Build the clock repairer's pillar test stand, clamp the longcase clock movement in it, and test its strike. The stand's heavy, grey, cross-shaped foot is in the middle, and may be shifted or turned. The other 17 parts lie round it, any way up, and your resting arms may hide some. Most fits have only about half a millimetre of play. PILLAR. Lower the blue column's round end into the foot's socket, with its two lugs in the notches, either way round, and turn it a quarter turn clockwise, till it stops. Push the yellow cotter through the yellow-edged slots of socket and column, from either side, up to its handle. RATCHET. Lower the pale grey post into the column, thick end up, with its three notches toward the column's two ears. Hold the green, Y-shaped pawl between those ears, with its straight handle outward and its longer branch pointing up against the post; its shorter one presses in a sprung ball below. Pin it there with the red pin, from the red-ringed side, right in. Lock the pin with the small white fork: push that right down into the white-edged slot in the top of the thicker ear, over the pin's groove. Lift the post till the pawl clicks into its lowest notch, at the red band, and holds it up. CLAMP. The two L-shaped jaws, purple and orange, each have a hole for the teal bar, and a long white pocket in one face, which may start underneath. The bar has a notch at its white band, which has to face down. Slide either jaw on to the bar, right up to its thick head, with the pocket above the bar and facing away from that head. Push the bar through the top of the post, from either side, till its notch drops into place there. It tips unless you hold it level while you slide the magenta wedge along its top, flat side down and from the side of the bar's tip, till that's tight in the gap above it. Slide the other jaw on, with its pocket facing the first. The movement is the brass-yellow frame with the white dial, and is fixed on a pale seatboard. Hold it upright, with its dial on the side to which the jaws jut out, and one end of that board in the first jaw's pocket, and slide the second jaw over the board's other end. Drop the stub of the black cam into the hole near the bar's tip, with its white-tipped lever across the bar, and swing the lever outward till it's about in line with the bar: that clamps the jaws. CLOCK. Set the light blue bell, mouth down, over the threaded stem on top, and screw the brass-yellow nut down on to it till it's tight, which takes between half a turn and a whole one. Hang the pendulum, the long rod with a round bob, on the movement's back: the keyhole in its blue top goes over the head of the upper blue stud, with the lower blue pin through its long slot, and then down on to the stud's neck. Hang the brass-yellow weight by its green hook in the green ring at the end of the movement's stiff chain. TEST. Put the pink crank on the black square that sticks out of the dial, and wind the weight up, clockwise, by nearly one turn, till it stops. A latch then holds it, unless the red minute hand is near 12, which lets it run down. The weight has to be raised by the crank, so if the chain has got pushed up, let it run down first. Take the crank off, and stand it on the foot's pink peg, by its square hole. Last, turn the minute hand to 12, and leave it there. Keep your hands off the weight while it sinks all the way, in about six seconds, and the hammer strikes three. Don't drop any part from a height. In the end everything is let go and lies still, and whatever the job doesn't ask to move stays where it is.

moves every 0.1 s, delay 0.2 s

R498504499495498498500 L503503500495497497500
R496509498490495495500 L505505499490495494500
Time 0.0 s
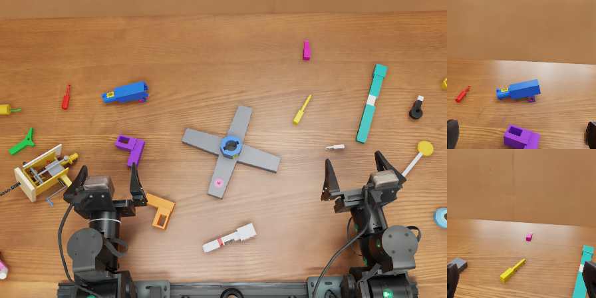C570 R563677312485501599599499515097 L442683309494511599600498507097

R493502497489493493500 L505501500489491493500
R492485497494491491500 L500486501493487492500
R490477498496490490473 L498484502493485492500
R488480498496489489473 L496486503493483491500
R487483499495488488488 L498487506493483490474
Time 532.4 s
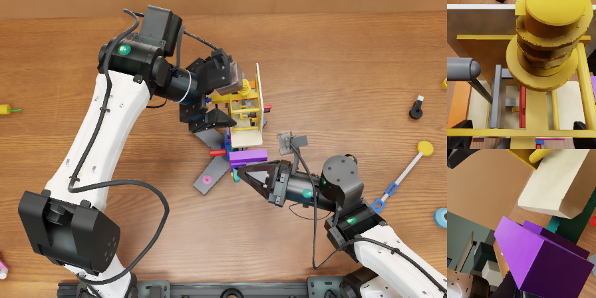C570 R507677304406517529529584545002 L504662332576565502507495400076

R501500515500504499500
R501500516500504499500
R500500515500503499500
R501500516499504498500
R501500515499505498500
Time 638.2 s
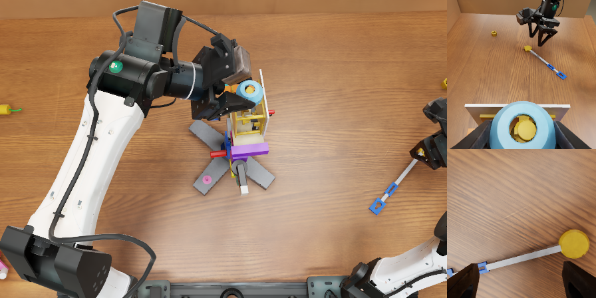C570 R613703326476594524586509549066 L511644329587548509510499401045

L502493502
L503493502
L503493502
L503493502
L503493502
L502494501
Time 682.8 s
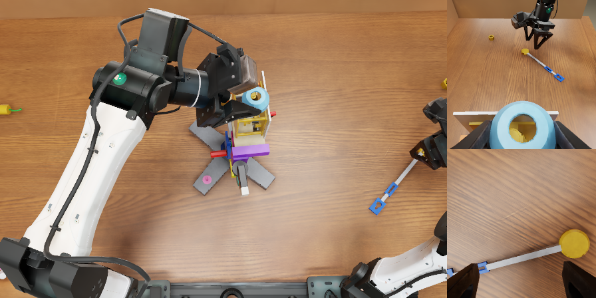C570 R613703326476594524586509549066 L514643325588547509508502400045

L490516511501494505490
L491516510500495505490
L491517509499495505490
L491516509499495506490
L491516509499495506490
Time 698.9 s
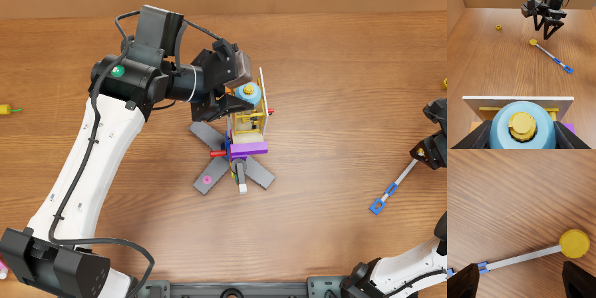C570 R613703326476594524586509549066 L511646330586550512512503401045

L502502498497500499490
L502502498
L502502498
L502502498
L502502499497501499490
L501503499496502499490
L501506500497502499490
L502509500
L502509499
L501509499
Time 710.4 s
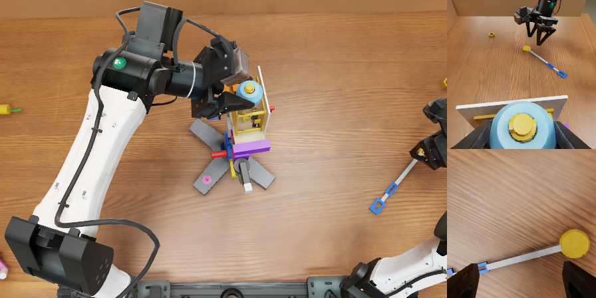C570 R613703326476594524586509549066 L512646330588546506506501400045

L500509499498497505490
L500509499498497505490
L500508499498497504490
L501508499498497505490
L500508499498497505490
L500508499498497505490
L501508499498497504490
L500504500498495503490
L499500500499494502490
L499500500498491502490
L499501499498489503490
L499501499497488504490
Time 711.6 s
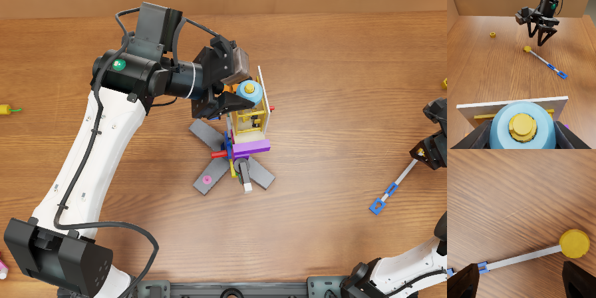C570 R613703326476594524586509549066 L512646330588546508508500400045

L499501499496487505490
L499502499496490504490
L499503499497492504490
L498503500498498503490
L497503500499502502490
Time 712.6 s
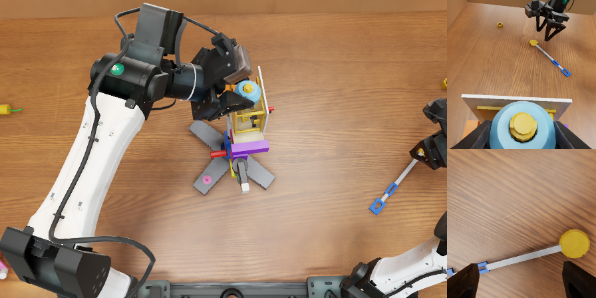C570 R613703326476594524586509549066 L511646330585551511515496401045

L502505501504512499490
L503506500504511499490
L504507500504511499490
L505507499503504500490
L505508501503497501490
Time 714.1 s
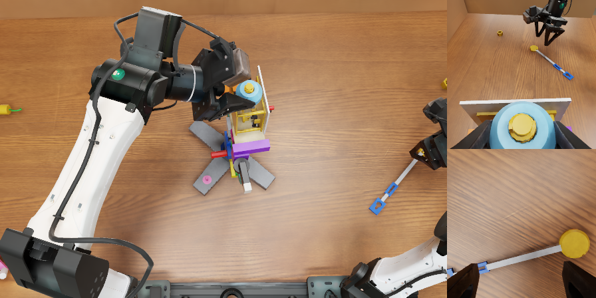C570 R613703326476594524586509549066 L512646330588547512513501401045

L500510499497496504490
L500510499497497504490
L500510499497497504490
L500510499497497504490
L500509499497497504490
L500509499497497504490
L500510500497497504490
L499505500498495503490
L499500500498494502490
L499501500497492503490
L499501500497490503490
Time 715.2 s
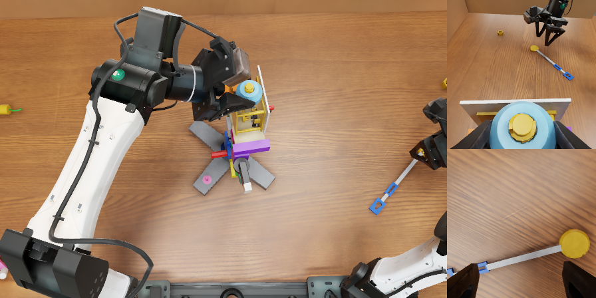C570 R613703326476594524586509549066 L512646330587547513514500401045

L498503500497492503490
L497503500497495503490
L498503500498501503490
L499502501499505502490
L500503502501508501490
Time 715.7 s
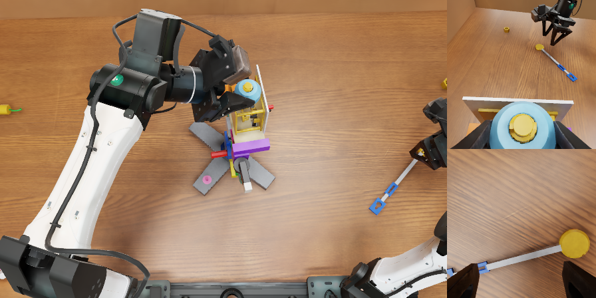C570 R613703326476594524586509549066 L511646330586549517520497402045

L500503502502510500490
L500503501503511500490
L501504501503511500490
L502505501504511500490
L502505501504512499490
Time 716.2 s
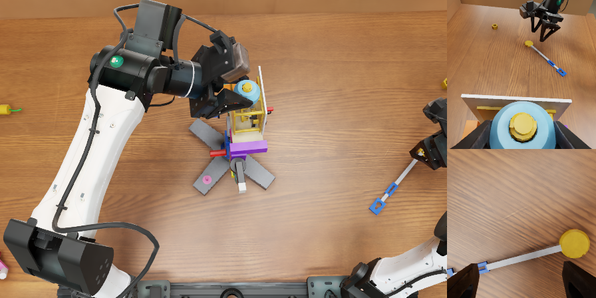C570 R613703326476594524586509549066 L511646330586550507511495401045

L503506501504510499490
L504507500504509499490
L505508499503503500490
L505508500502497501490
L503509500501492503490
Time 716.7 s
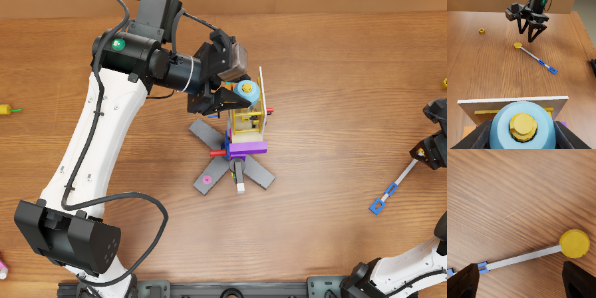C570 R613703326476594524586509549066 L511646330588548498500497400045

L501509498498488504490
L500510498496486505490
L500511498495485505490
L500510499495488505490
L499510499494492505490
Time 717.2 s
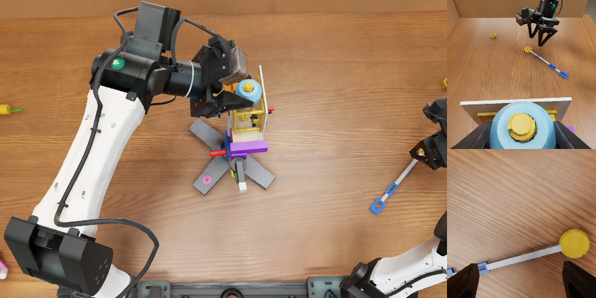C570 R613703326476594524586509549066 L511646331589545508508502400045

L500510500495494504490
L500510500496496504490
L500510500497496504490
L500510500497496504490
L500510500497496504490
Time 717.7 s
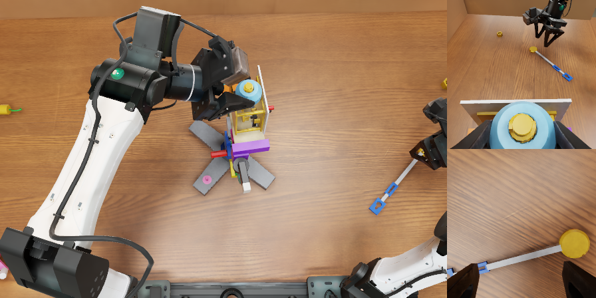C570 R613703326476594524586509549066 L511646331588546512513500401045

L500510500497497504490
L500510499497497504490
L500510499498497504490
L500510499498497504490
L500510499498497504490
L500510499498497504490
L500504498497497504490
L500498496496498504490
L500498497496498504490
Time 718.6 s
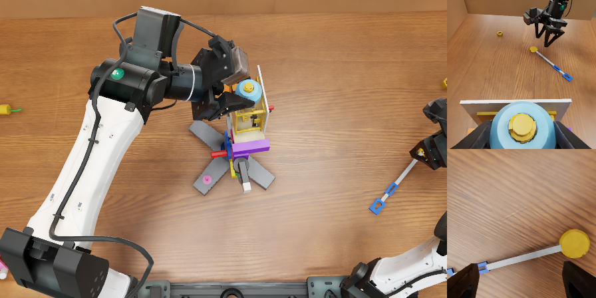C570 R613703326476594524586509549066 L511646331588546512514500401045

L502500500499498503490
L503500500500499501514
L503500499500499501509
L503500499500499501507
L503500499
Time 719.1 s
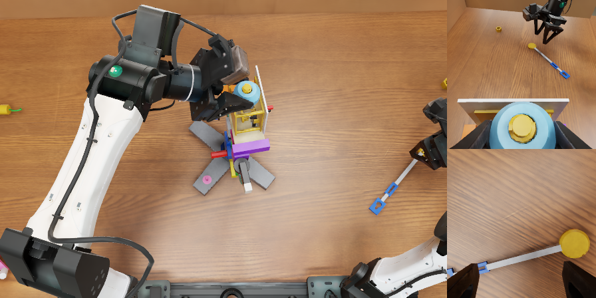C570 R613703326476594524586509549066 L511646330587548511515497401046

L503500499
L503500499
L503500499
L503500499
L503500499
L503500499
L502500499
L502500499
L502500499
L497497499
L492494499
L493493498
L485488499
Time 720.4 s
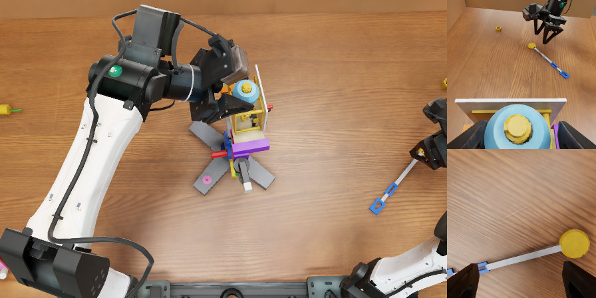C570 R613703326476594524586509549066 L510645329587549511515496401054

L477483499503500500500
L482483501504500499500
L493483503508502497500
L504472498512505494500
L506467495512505493500
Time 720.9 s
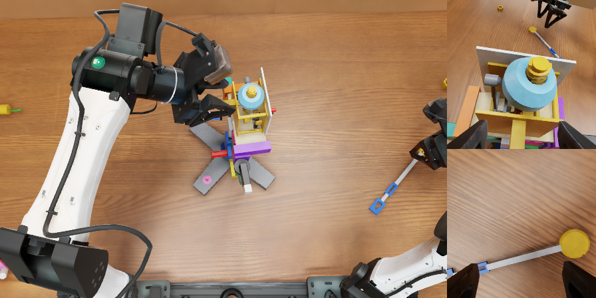C570 R613703326476594524586509549066 L502649329583556510521487403054

L506467494512505493500
L506467494512505493500
L506470494510505493500
L505474492508504494500
L504481493505503495500
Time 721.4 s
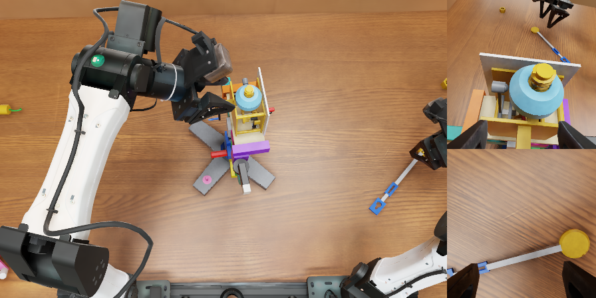C570 R613703326476594524586509549066 L502647330583555511520491402054

L503489495503502497500
L502497498
hold
L500502501
L500502501
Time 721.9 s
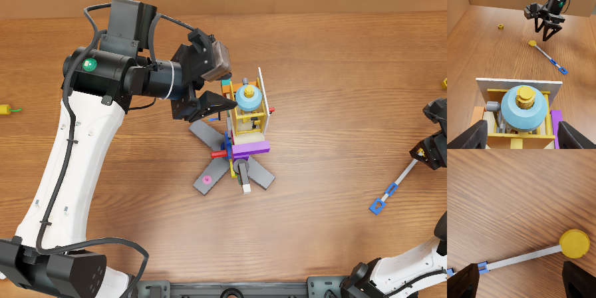C570 R613703326476594524586509549066 L503641329586550512516496401054

L500502501
L499502501
L499502501
L500502501
L500502500
L500502500
L500502501
R508503513504503501492 L493505498500499502500
R517506525508505501492 L486509495501499503500
R520507530510507502500 L484510493502499503500
R523507533511508504500 L480513492502498504500
R525505535512509505500 L480515491501497505500
R526505537513509505500 L480517491500497506500
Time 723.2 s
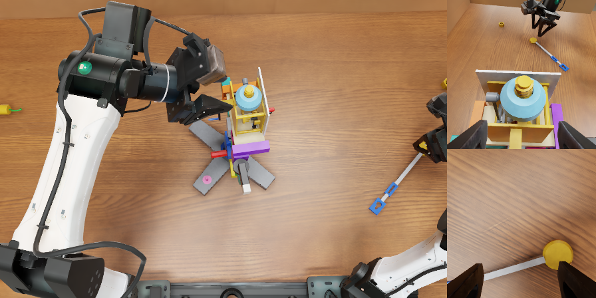C570 R617705332477592531588506547059 L501642328585550513516498401054

R526505536514508506500 L485514494500498505500
R527505537515508506500 L491510497500499503500
R527505535514507506500 L495508497
R527505534514507507500 L495507497
R528506534515507507500 L495506497
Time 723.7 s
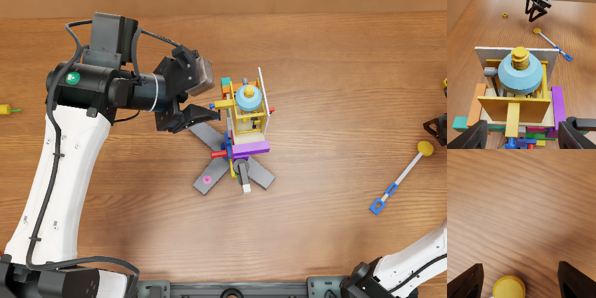C570 R628709346478585549592501539059 L496645326583553516518501402054

R527505531515506507500 L496505498
R527506529515505508500 L497504498
R529506530516505508500 L498503499
R526505526515504508500 L498502499
R524506521514503509500
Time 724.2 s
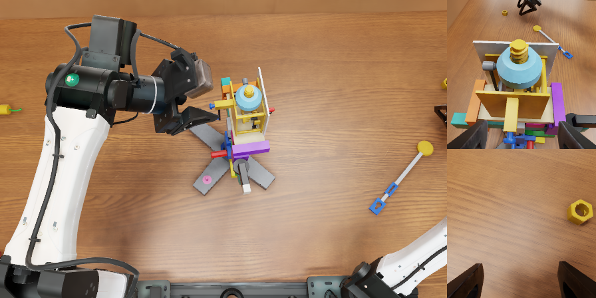C570 R639712359479572566595498532059 L495646325582554516519501402054

R522505519513502508500
R521505517513502507500
R517504514511501506500
R510503509507501505500
R507503509505500504500
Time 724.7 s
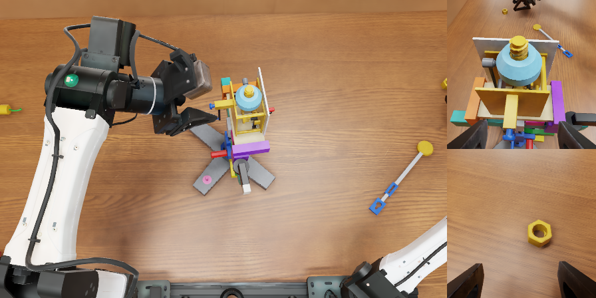C570 R649716367478558578596499528059 L495647325582555516519500402054

R505502511504500503500
R505504512504500502500
R503506511504500502500
R502506512503500502500
R501506512503499503500
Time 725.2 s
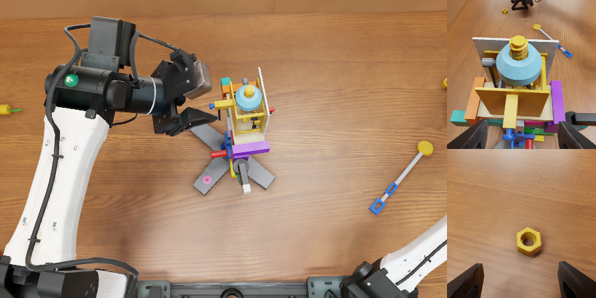C570 R651717370477553582596500527059 L495647325582555516519500402054

R501505512503499502500
R501504509503499502500
R500503507
R500501506
R500501506
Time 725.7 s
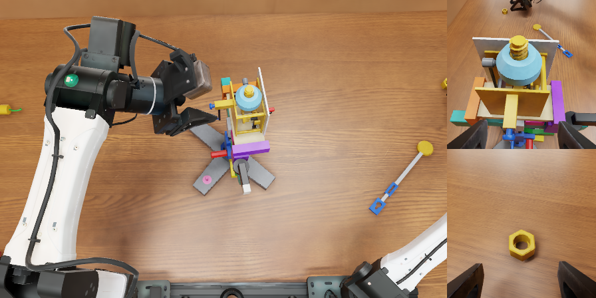C570 R652719372477551583596501526059 L495647325582555516519500402054

R500501506
R500501506
R499502504
R499501503
R498500502
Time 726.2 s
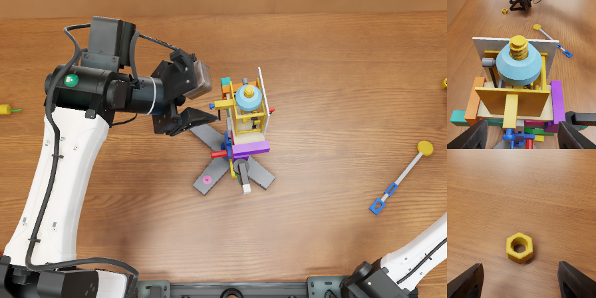C570 R653719373476550583596501526059 L495647325582555516519500402054

R499500502
hold
hold
hold
hold
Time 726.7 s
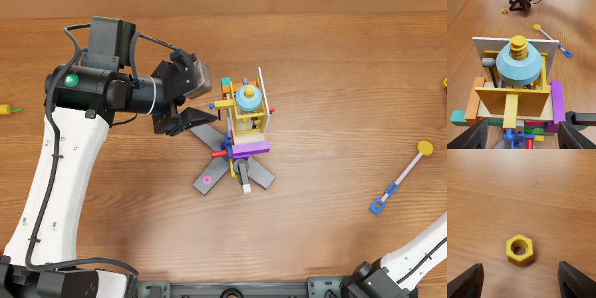C570 R652719373476549583596502527059 L495647325582555516519500402054

hold
R498504507
R496508513500499499500
R495509513
R495509512
R499507510
R501506509499501499500
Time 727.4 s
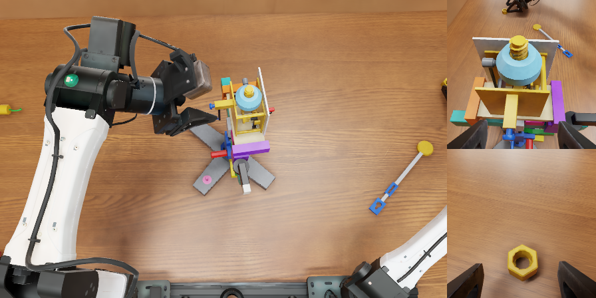C570 R650721377474549583596501529059 L495647325582555516519500402054

R501506508
R502505505
R501506504
R502506505
R501507506
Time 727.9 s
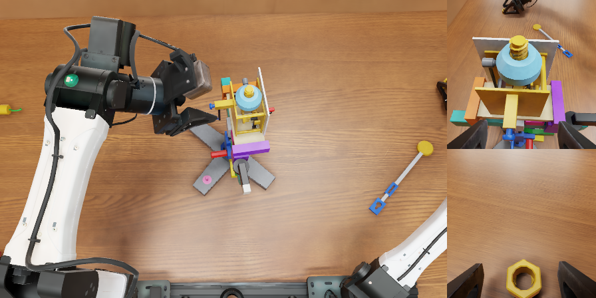C570 R649723381473548583595501530059 L495647325582555516519500402054

R501506505
R502504503
R503502501
R504501500
R504502499
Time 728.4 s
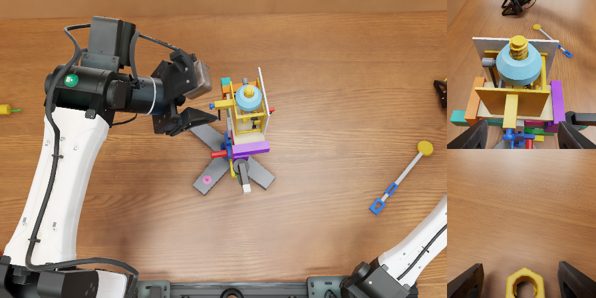C570 R648724383473549583595501530059 L495647325582555516519500402054

R504502499
R503501499
R502501499
hold
hold
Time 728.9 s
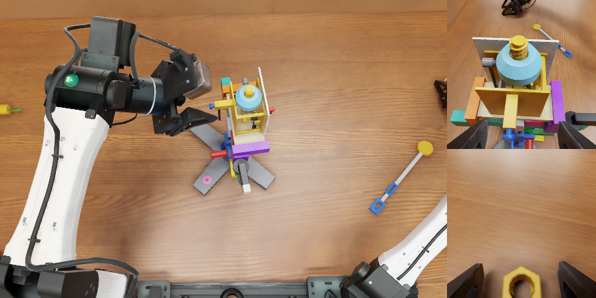C570 R649725383474550583596501529059 L495647325582555516519500402054

hold
hold
R500500500500500500460
R500500500500500500460
R500500500500500500464
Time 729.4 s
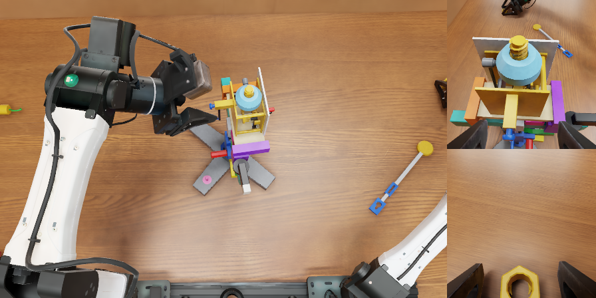C570 R649725383475550583596501529048 L495647325582555516519500402054

R500500499500500500475
R500500499500500501476
R500500499500500501476
R499494499
R498488499
R498482499
R499476499
R499476499
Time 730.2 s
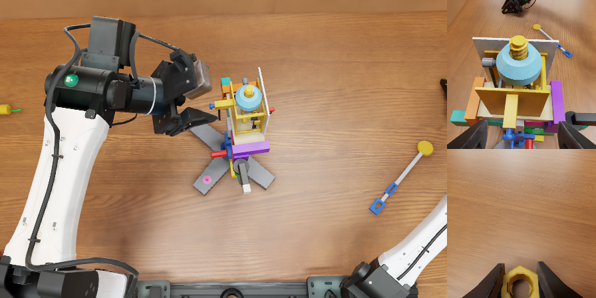C570 R649725383475550583596501528026 L495647325582555516519500402054

R500476501
R501477502
R501477502
R501477502
R501477502
R502477503502499498490
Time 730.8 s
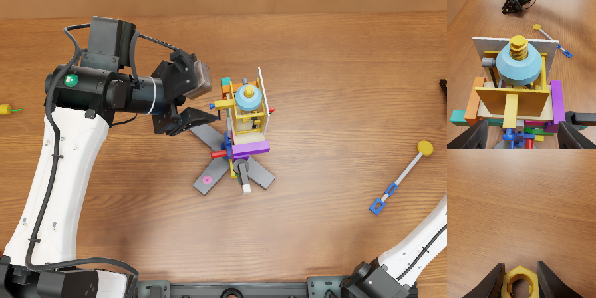C570 R649725382474551582596503528026 L495647325582555516519500402054

R502479503503499497490
R502484503503499497490
R501492502
hold
R499502500
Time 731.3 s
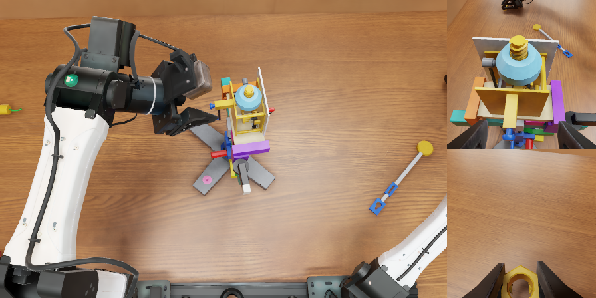C570 R649719382475550583596502528026 L495647325582555516519500402054

R499503500
R499503500
R499503500
R499503500
R499503500
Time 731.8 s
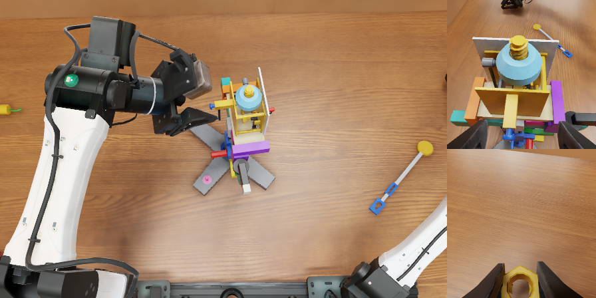C570 R649718383475550583596501529026 L495647325582555516519500402054

R499503500
R499503500
R499503499
R489487495500496500490
R478470491500492500490
R464455486500488500490
R456443485502485498490
R449444484502484498490
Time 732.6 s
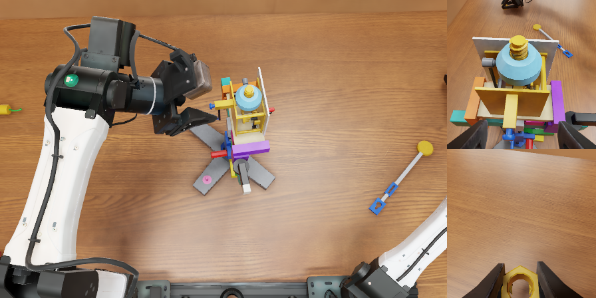C570 R646715381471551581595503532026 L495647325582555516519500402054

R447452482502485499490
R446460479501486500490
R445464477499487500490
R445464477499487500490
R444463477500487500490
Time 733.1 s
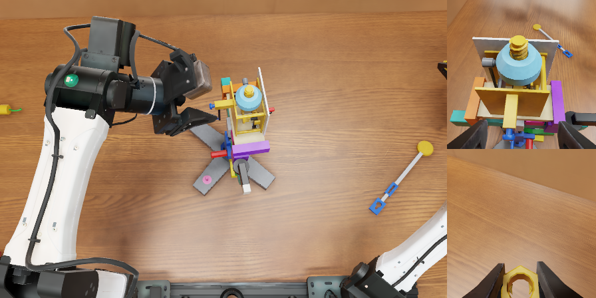C570 R627692375457550575587501550026 L495647325582555516519500402054

R444465477500487500490
R444467476500488501490
R444469476499489501490
R443470475499489501490
R443471474498489501490
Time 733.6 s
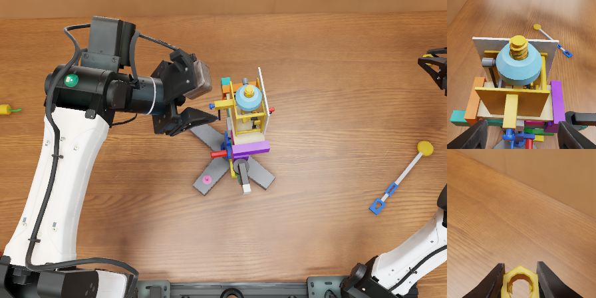C570 R605674367445550567577499564026 L495647325582555516519500402054

R443472474498489502490
R450478477498491502490
R456483479497492502490
R461488480495493502490
R474496485495496502490
